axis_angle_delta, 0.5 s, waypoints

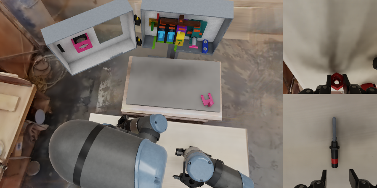R 323 -106 860, 22 -13 -97, 16 98 -10, 40. L 417 250 775, 1 67 -74, -100 0 -1, 22. Camera 247 80 1769, 35 5 -94, 5 -100 -3

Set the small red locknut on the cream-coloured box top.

right position: 0.0 0.0 0.0; rotation: -0.94 -0.01 0.33 0.1; gripper: 4.0
left position: -0.1 0.0 0.1; rotation: 0.74 -0.44 -0.52 0.1; gripper: 4.4
